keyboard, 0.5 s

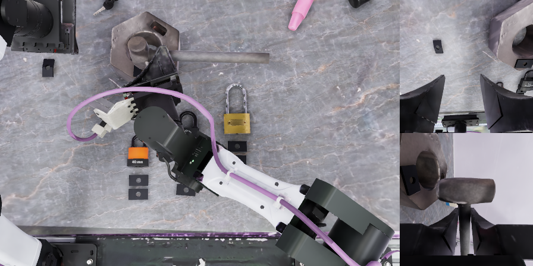R -73 689 251, -34 24 91, -5 -97 24, 22. L -268 694 275, 2 95 32, 100 0 -5, 59. Camera 851, 0 99 15, 100 0 0

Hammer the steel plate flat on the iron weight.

R> d71 f4 w10 k19 e5 j6 x22
